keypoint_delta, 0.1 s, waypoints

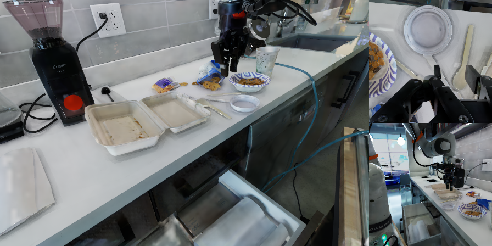R 118 178 527, 1 100 3, -74 3 -68, 35. Camera 301, -4 56 83, 100 8 0

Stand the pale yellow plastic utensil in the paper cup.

R479528476504502494493500494
